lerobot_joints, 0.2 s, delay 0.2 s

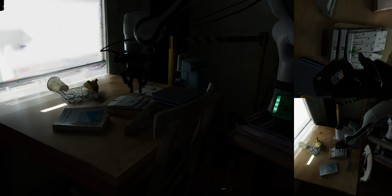R joints 61 35 -19 -101 15 132 89, 471 458 101, -2 -1 -100, 81 59 -2, 38. Camera -438 1104 449, 75 -58 -33, -62 -79 0
{"j1.pos": 60.9, "j2.pos": 35.4, "j3.pos": -18.9, "j4.pos": -100.7, "j5.pos": 14.8, "j6.pos": 132.4, "j7.pos": 89.3, "grip.pos": 43}

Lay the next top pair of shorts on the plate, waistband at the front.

{"j1.pos": 61.5, "j2.pos": 35.1, "j3.pos": -19.5, "j4.pos": -102.1, "j5.pos": 14.9, "j6.pos": 134.3, "j7.pos": 90.9, "grip.pos": 43}
